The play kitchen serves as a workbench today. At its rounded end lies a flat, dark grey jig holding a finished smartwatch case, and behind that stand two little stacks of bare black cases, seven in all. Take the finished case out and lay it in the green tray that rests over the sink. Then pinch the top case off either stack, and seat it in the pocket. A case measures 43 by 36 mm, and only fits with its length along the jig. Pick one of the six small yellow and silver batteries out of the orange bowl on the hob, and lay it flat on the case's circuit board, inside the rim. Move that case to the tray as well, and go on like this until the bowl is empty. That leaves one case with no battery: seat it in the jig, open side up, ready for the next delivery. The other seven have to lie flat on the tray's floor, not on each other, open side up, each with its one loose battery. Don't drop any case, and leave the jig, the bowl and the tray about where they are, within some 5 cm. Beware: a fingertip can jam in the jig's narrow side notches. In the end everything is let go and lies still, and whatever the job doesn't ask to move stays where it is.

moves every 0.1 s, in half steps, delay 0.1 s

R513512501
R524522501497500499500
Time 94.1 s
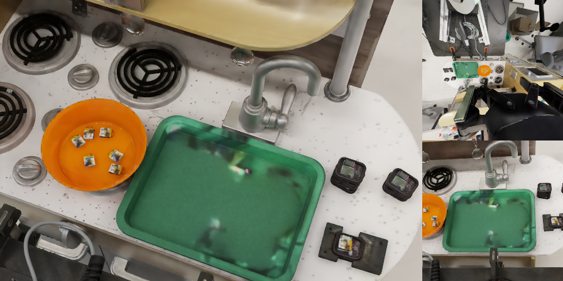C561 R429598323493598518405488530087e424536191

R560552505495500498500
R592576512495498498500
R626602516494498496500
R641618516494498496500
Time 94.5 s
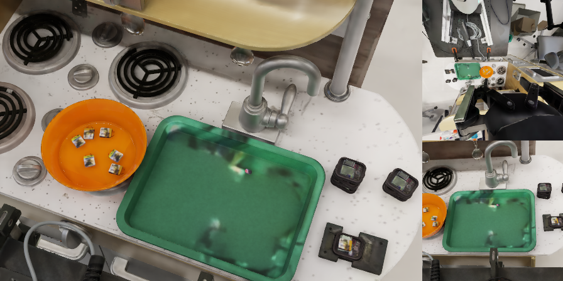C561 R438606323493599516405489531087e425534195

R648626516494498496467
R648628518494498496467
R648628518494496496469
R648628518494496496479
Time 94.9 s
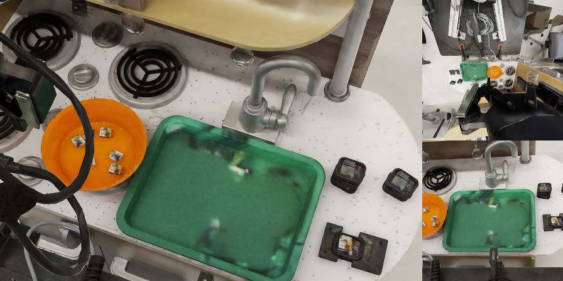C561 R458625325495599513406491532066e427528207

R648628518494496496488
R649628520494496496500
R651630519494496496500
R654628522492496497500
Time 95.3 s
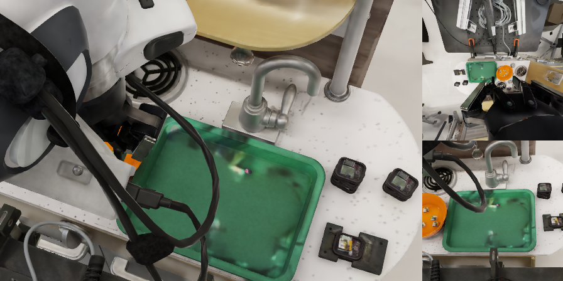C561 R481646326495599511406492532054e437523228

R657628525492496495500
R661630528492496495500
R662632530492496495500
R660634531492498497500
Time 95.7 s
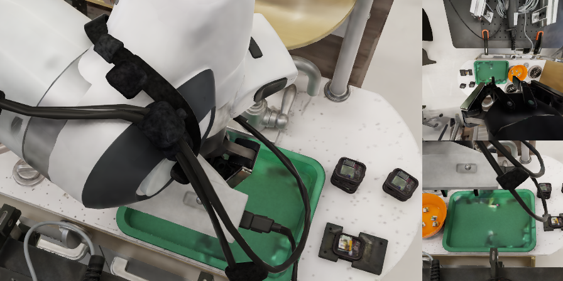C561 R502663327497600507405495531054e449525250

R658634532493498498500
R658636533495498498500
R658638533495498498500
R657640534
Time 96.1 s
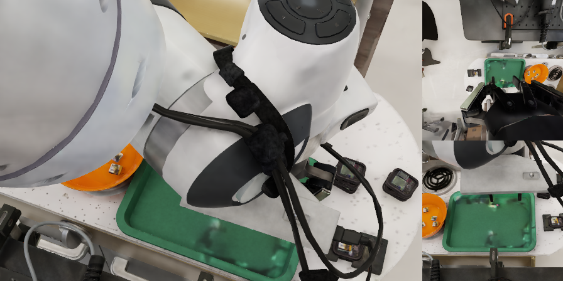C561 R520680329498600503405497532054e462534268

R650646534497498497500
R644652535497498497500
R629658536
R618662538
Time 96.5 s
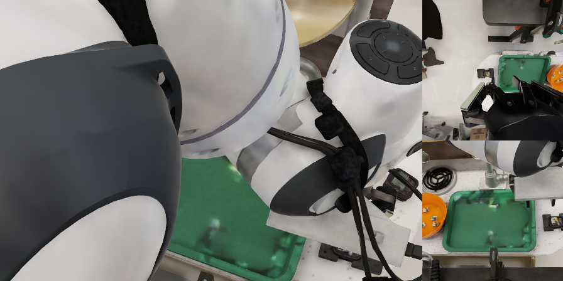C561 R540700329499600499405500531054e476550282

R591652536
R572638532
R548606531
R532576528
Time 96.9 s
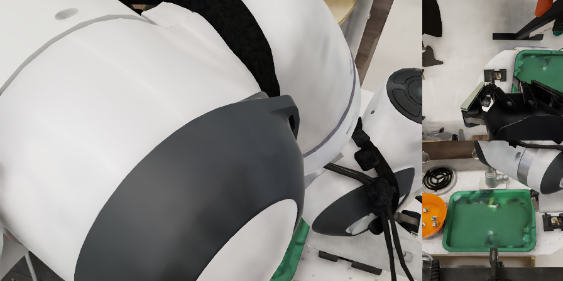C561 R550722331499600497405500531054e487568290

R522542528
R516518526506500498500
R515504522
R511498517
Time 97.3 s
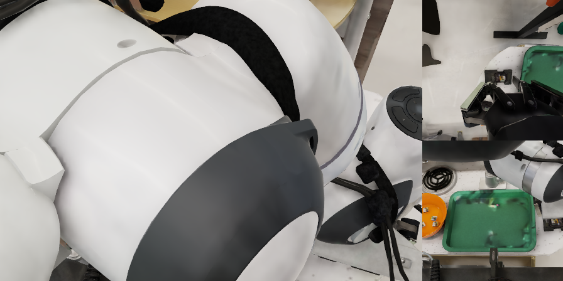C561 R552726332500600498405500531054e490574291

R509500514
R507502512
R506502510
R504502509
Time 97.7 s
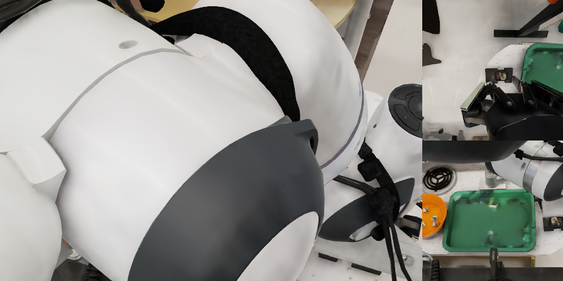C561 R552726333500600498405500531054e490574291

R504502509
R503502507
R505502507
R503502503
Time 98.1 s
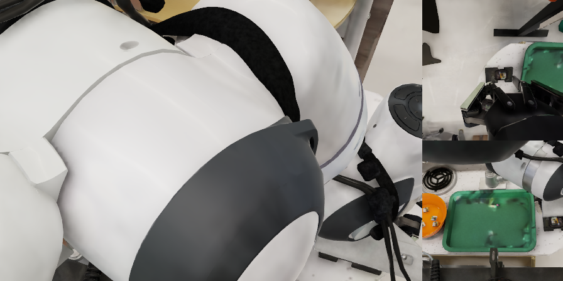C561 R552726334500600499405500531054e490575291

hold
hold
hold
hold
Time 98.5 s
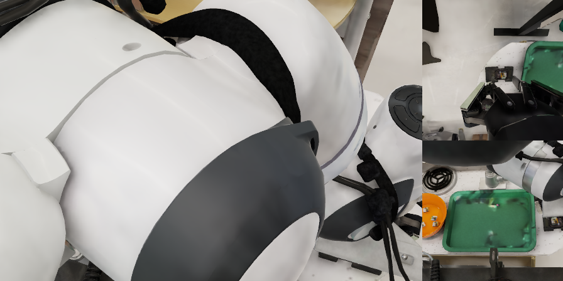C561 R553727334500600500405500531054e490575292

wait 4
R500512504
R501526508
R503534507
R505538507
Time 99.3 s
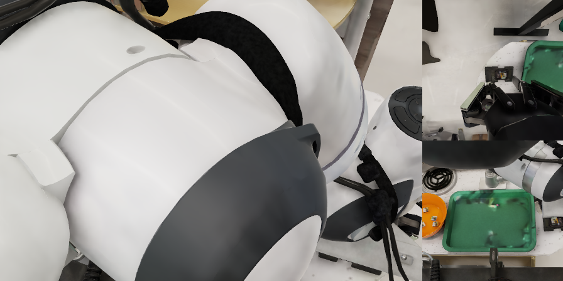C561 R552729335500600500405500531054e491577292

R506536504
R505532502
R504524500
R502520499
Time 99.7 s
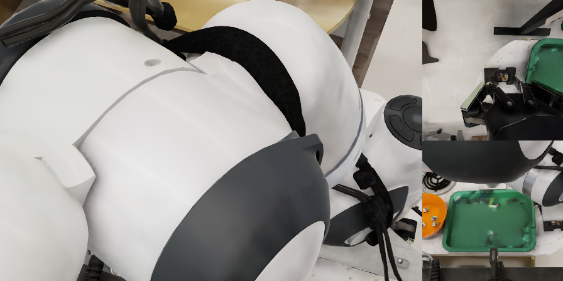C561 R552733335500600500405500531054e491580293

R499516498
R497512497
R497508499
R498504501
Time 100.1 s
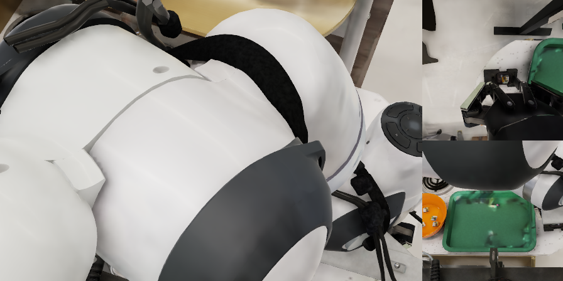C561 R552735334500600500405500531054e492582293

R498504501
R498504501
R498504501
R498504501
R498504501
R498504501
R498504501
R498502501500502500495
R496498501500502500495
R496498500500502500492
R489496500
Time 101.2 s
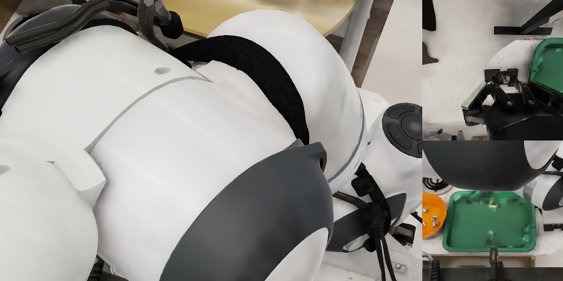C561 R553735334500600500405500531049e492582292

R489496500500502500486
R489496500498500501489
R485490495498500501491
R481482490498500501493
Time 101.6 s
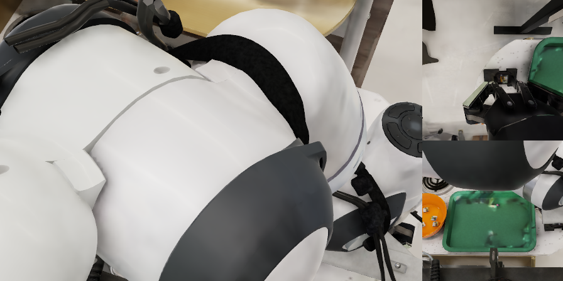C561 R553735334500600500405500531043e492581292

R481472490498500501493
R480460488498500501493
R479446491
R477430492
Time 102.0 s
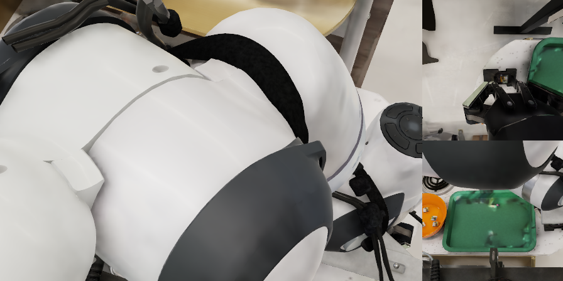C561 R552734334500600501405500531042e491580292

R448420505
R418414514
R370428530496504501490
R336444541496506501490
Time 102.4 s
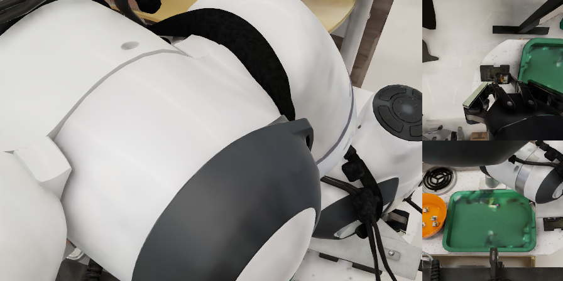C561 R543726340500600501405500530042e485573294

R316460545496508501490
R311470544496508501490
R317472542496508500490
R323472542497510499490
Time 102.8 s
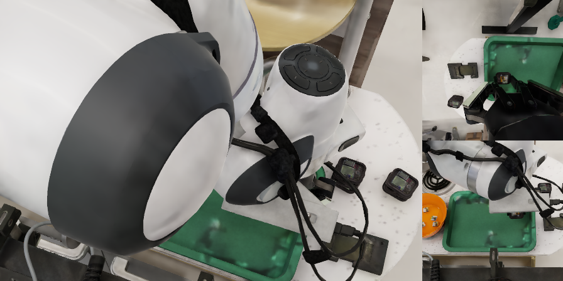C561 R519725350499600501405499532042e474568299

R337476539497510499490
R345482538497508499490
R383506524497508499490
R417530513497506499490
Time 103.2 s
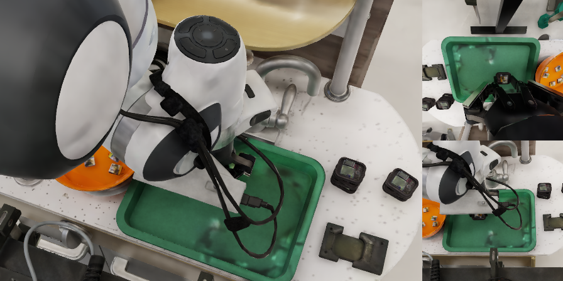C561 R494725358499600501406499533042e463567304

R459538499497506499490
R489544489497506497490
R505534492499506496490
R510522498
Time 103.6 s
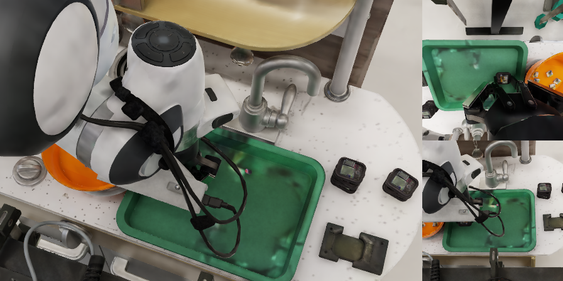C561 R488732358499600500406499534042e459570307

R507512502
R506504504
R503502503
R503502503
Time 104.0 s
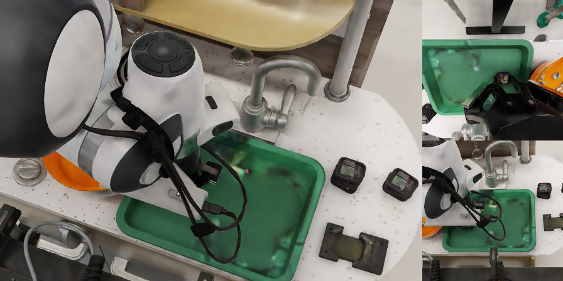C561 R489734358500600500406500534042e459573308

hold
hold
hold
hold
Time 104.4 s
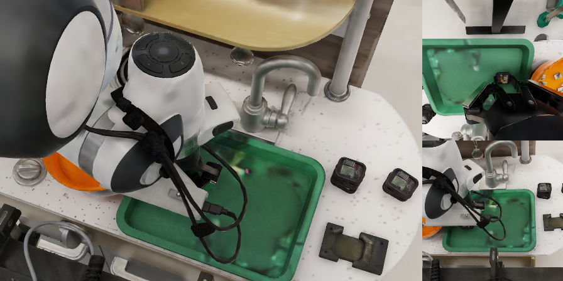C561 R489734358500600500406500535042e460573308

hold
hold
hold
hold
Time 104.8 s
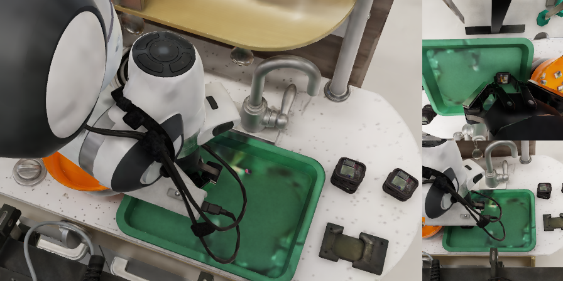C561 R489734359500600500407500536042e460573308

hold
R501498497
R501498497
R501498497
R501498497
R501498497
R501498497
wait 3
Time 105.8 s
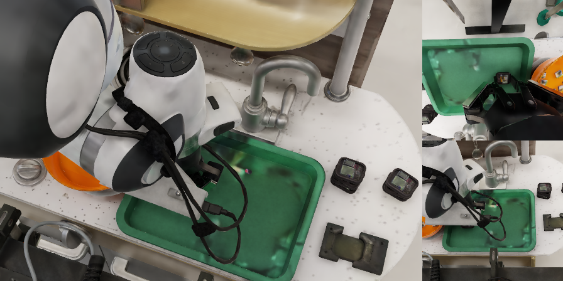C561 R489734358501600500407500536042e459573308

hold
hold
hold
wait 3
R500498500498500501515
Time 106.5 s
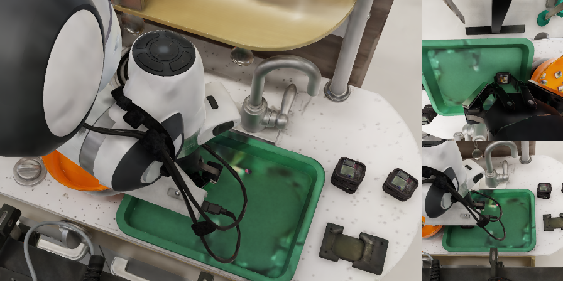C561 R489734358501600500407500536042e459573308

R498496501498500501515
R496490495500500500515
R494486490500500500507
R494476490
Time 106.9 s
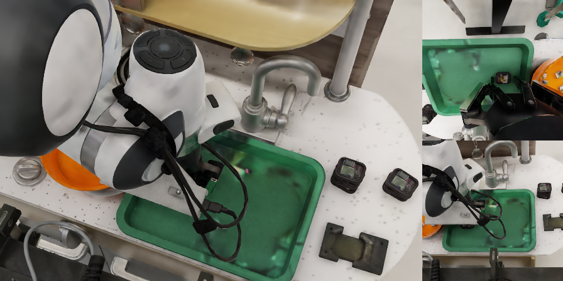C561 R489734359500600499407500536057e459572308

R493466488
R501452487
R510444488
R555438487
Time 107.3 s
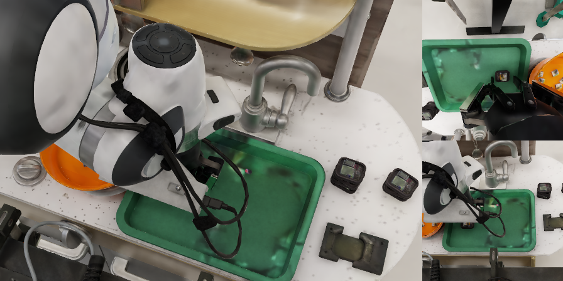C561 R490730359500600500407501536057e459570307

R598438488
R644446490501504502500
R675456493
R691466500501502504500
